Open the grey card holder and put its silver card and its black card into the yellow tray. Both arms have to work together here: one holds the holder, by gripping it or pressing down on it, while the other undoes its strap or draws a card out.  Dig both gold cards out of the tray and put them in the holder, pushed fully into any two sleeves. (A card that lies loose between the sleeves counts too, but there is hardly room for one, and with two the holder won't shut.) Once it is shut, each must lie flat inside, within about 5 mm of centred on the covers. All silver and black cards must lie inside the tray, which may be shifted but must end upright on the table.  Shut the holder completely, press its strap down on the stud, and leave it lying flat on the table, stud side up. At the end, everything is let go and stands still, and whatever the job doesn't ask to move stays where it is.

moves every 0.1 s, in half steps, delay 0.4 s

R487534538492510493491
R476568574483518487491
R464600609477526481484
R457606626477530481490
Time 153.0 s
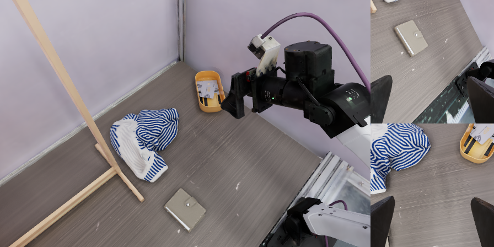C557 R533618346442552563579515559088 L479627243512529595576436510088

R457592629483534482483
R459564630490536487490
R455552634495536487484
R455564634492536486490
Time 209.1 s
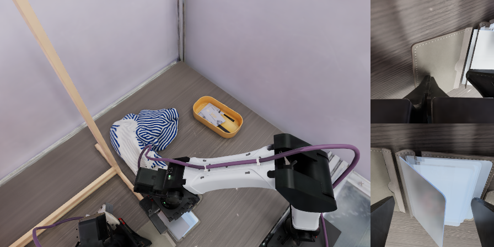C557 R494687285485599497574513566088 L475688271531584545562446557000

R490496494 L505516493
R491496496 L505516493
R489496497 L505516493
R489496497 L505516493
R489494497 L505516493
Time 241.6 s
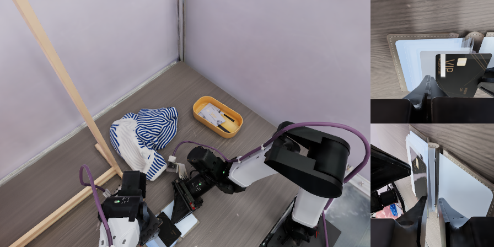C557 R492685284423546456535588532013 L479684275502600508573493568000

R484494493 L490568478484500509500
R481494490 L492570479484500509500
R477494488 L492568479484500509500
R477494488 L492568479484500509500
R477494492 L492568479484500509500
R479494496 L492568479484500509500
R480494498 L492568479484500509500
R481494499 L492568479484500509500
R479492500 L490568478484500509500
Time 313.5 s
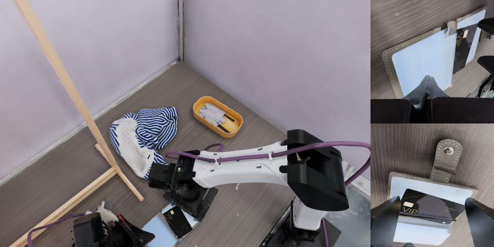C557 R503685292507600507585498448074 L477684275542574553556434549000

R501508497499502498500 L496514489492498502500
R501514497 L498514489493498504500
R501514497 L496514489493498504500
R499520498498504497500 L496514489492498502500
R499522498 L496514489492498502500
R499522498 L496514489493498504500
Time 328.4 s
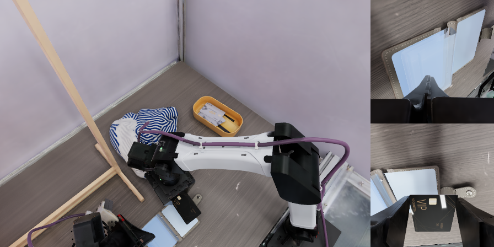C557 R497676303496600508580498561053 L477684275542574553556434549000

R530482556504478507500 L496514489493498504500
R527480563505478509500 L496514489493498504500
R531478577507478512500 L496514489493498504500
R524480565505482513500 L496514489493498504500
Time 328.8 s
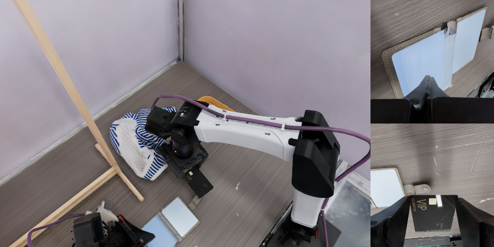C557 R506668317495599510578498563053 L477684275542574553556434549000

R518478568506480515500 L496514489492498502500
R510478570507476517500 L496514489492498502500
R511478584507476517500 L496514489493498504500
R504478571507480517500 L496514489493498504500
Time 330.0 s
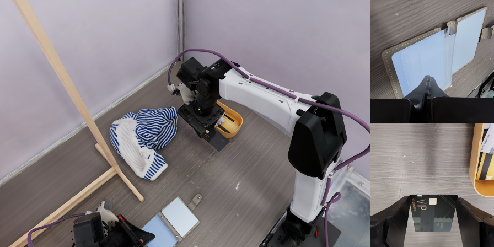C557 R518664351488598516568496573053 L477684275542574553556433549000

R506510566494494506500 L496514489493498504500
R506510563493492504500 L496514489493498504500
R500506576494492506500 L496514489493498504500
R501510562494492506500 L496514489493498504500
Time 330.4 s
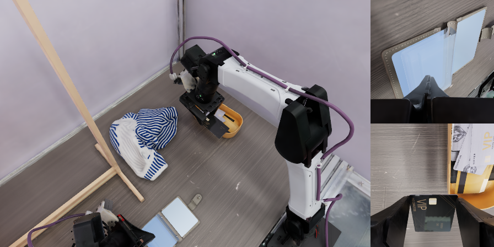C557 R519664363488598517567496574053 L477684275542574553556433549000

R505520548492494502500 L496514489493498504500
R505524532489492502500 L496514489493498504500
R500524532490492503500 L496514489493498504500
R500524528490494503500 L496514489492498502500
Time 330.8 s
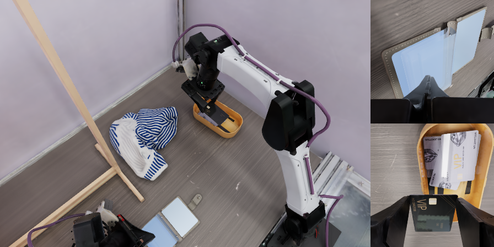C557 R520664376487597518567495574053 L477684275542574553556433549000

R503528512489494502500 L496514489492498502500
R500530500489494502500 L496514489493498504500
R496530493489494502500 L496512489493498504500
R494530494492496502500 L496512489493498504500
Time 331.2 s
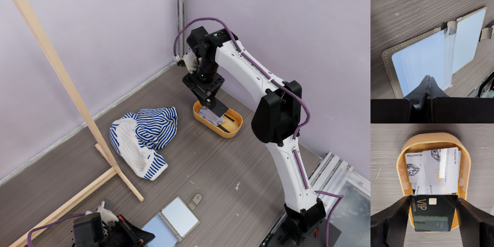C557 R521667384488598517567496574053 L477684275542574553556433549000

R493534495492496502500 L496514489493498504500
R493536495492496502500 L496514489492498502500
R492538498492496502500 L496514489493498504500
R492536498492496502500 L496514489493498504500
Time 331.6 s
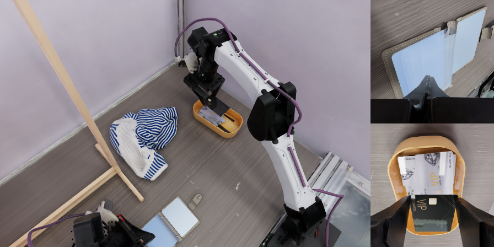C557 R522669385489598515566496575053 L477684275542574553556433549000

R492532498494496501500 L496514489493498504500
R490526499495496503500 L496514489493498504500
R491518501496496505500 L496514489493498504500
R491516501496496505500 L496512489493498504500
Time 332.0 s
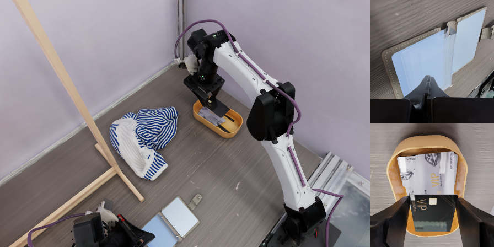C557 R522671385490599513566497575053 L477684275542574553556433549000

R490516499498496504500 L496514489493498504500
R491514501498496504500 L496514489493498504500
R491510501 L496514489493498504500
R495506499 L496514489493498504500
R496506498 L496514489493498504500
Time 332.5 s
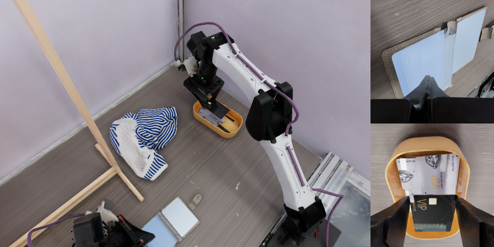C557 R522672385491599512566497575053 L477684275542574553556433549000

R500506496 L496514489493498504500
R501504497 L496514489493498504500
L496514489493498504500
L496514489493498504500
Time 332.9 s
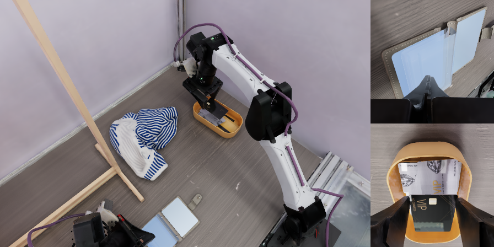C557 R521673385488599512565499576053 L477684275542574553556433549000

L496512489493498504500
L496512489493498504500
L496514489492498502500
L496514489493498504500
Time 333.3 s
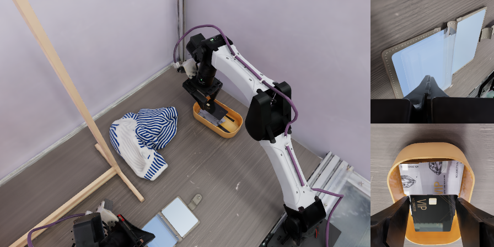C557 R521674385489599511565499576053 L477684275542574553556433549000

L496514489493498504500
L496514489493498504500
L496514489493498504500
L496514489493498504500
L496512489493498504500
L496512489493498504500
L496514489493498504500
L496514489493498504500
R500516500499500498500 L496514489493498504500
R500530500496502498500 L496512489493498504500
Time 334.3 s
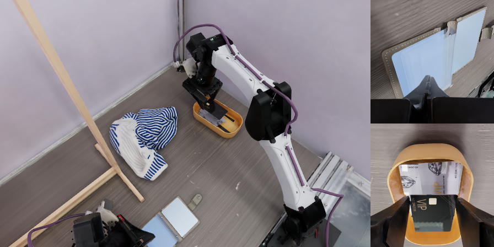C557 R521674385488599511565499576053 L477684275542574553556433549000

R499542498 L496514489493498504500
R501548497495502496500 L496514489493498504500
R501540497 L496514489493498504500
R501534502 L496514489493498504500
R501530502498502497500 L496514489492498502500
R500532500 L496514489493498504500
R502528499 L496512489493498504500
R501526502498502497500 L496514489493498504500
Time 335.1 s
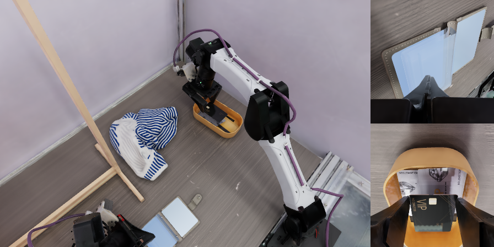C557 R521679385490599509565500576053 L477684275542574553556433549000

R501524502 L496514489493498504500
R503522501 L496512489493498504500
R503518501 L496514489493498504500
R503510501 L496514489493498504500
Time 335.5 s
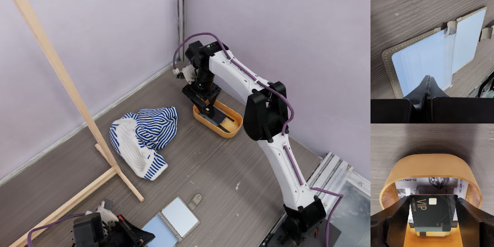C557 R521682385490599508565500576053 L477684275542574553556433549000

R503510501 L496514489493498504500
R503510498 L496514489492498502500
R503510498 L496514489493498504500
R503510498 L496514489493498504500
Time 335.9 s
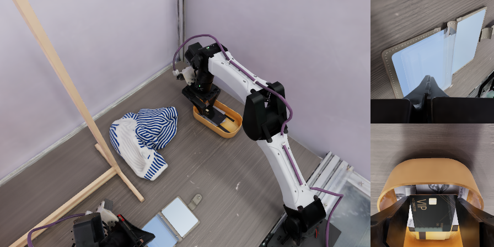C557 R521684385490599507565501576053 L477684275542574553556433549000

R503504498 L496512489493498504500
L496514489493498504500
L496512489493498504500
L496514489493498504500
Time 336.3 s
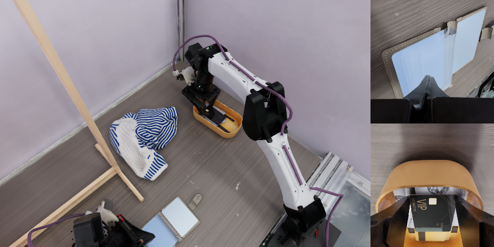C557 R521684385491599507565500576053 L477684275542574553556433549000

L496514489493498504500
L496514489492498502500
L496514489493498504500
L496512489493498504500
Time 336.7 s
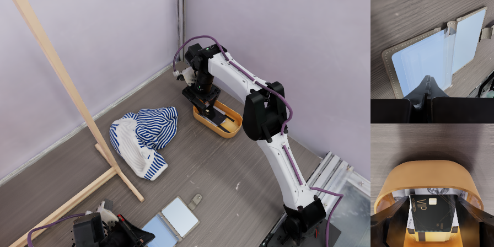C557 R521685385492599508566500575053 L477684275542574553556433549000

R501498497497500499509 L496514489493498504500
R501496497 L496514489493498504500
R501496497499500498514 L496514489493498504500
R498494501500500500505 L496514489493498504500
R502468499 L496514489493498504500
R503444498 L496514489493498504500
R525440476 L496514489493498504500
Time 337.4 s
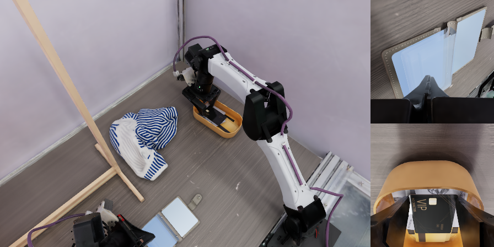C557 R521685385492599508566500575054 L477684275542574553556433549000

R547448454497502499500 L496514489493498504500
R548466451 L496514489493498504500
R543450466506502503500 L496514489493498504500
R545446481517504509500 L496514489493498504500
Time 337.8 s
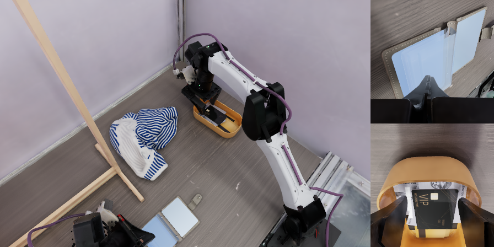C557 R521681386491599509566499575059 L477684275542574553556433549000

R550456471513504506500 L496514489493498504500
R554456469513504506500 L496514489493498504500
R545460481516504507500 L496514489493498504500
R544468479513502506500 L496512489493498504500
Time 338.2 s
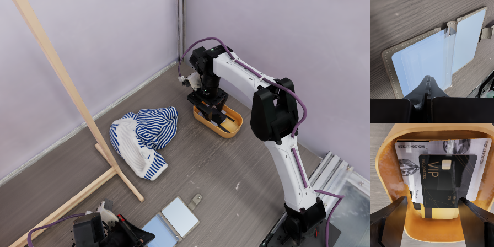C557 R528681375496600500566502575059 L477684275542574553556433549000

R538470485512502505500 L496514489493498504500
R522470499512500505500 L496512489493498504500
R509472508512498505500 L496514489492498502500
R503486512509496504500 L496514489493498504500
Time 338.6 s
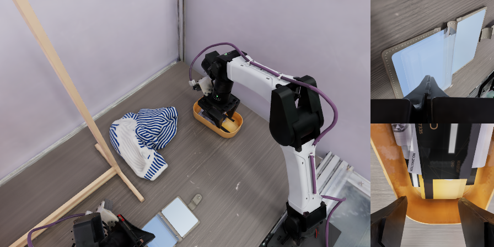C557 R537679367496600501569502572059 L477684275542574553556433549000

R505496509509496504500 L496514489493498504500
R506502506508496502500 L496514489493498504500
R506498506506496503500 L496512489493498504500
R503492510509498504500 L496514489493498504500
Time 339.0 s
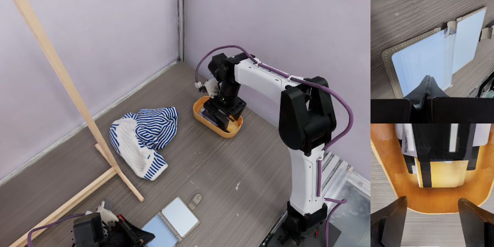C557 R540679365496600502570501571059 L477684275542574553556433549000

R502492511509498504500 L496512489493498504500
R504498507507498505500 L496514489493498504500
R505496509507498505500 L496514489493498504500
R504496507506498503500 L496514489493498504500
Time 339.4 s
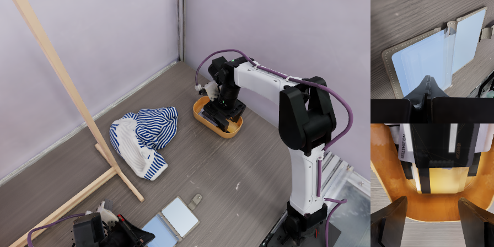C557 R541681364496600502570501571059 L477684275542574553556433549000

R503490510506498503500 L496514489493498504500
R502486508506496503500 L496512489493498504500
R502486508506496503500 L496512489493498504500
R504484507506496503500 L496514489493498504500
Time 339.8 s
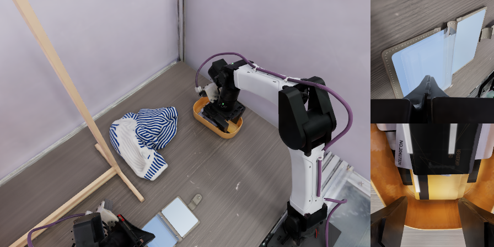C557 R541684364496600503570501571059 L477684275542574553556433549000

R504484507506498503500 L496514489493498504500
R504482507506498503500 L496514489493498504500
R504482507506498503500 L496512489493498504500
R501482506505498504500 L496514489493498504500
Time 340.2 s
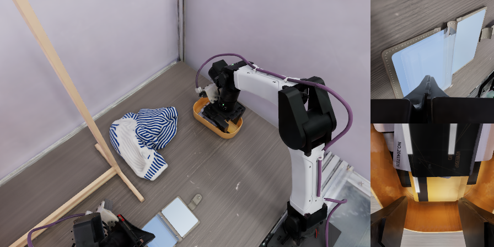C557 R541685364496600503570501571059 L477684275542574553556433549000

R500486504 L496514489493498504500
R498494501 L496514489493498504500
L496514489493498504500
L496514489493498504500
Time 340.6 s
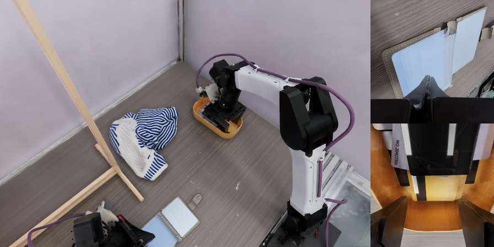C557 R541684365495600504569500572059 L477684275542574553556433549000

L496514489493498504500
L496514489493498504500
L496512489493498504500
R497512499501502497500 L496514489493498504500
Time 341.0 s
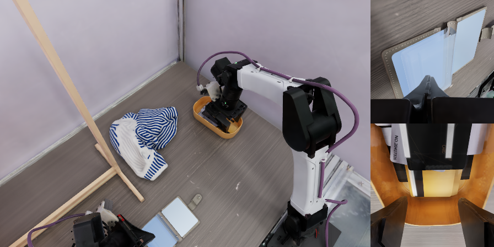C557 R542682365495600506569500572059 L477684275542574553556433549000

R497520502 L496514489493498504500
R496526500504502495500 L496514489493498504500
R497528499503504494500 L496514489493498504500
R499532498501504495500 L496514489493498504500
R497530499501504495500 L496512489493498504500
R497532499 L496512489493498504500
R498532497499502494500 L496514489493498504500
R497528495499502494500 L496514489493498504500
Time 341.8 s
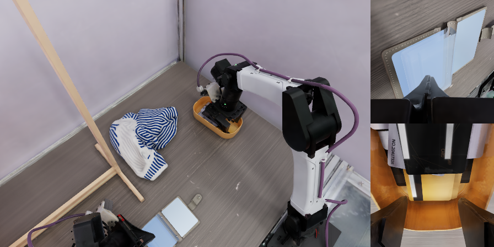C557 R542684366495600507569498572059 L477684275542574553556433549000

R497526495497502495500 L496514489493498504500
R498526492497502495500 L496514489493498504500
R497526490497502495500 L496512489493498504500
R497526490497502495500 L496514489493498504500
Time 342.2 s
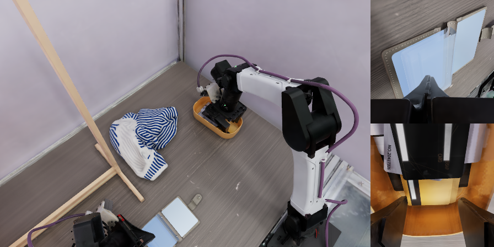C557 R542685366495599509570497572059 L477684275542574553556433549000

R498522492495502496500 L496514489493498504500
R500518496 L496514489493498504500
R502508499 L496514489493498504500
R502508499499502498495 L496514489493498504500
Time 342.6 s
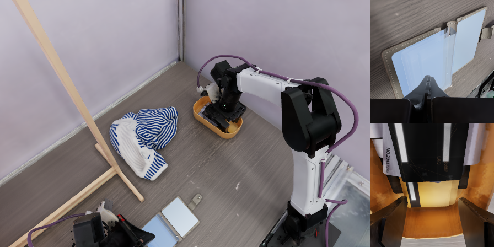C557 R542686366495599509570497572059 L477684275542574553556433549000

R502508499499502498495 L496514489492498502500
R502508499499500498490 L496514489493498504500
R503506501499500498491 L496514489493498504500
R504506502499500498493 L496514489493498504500
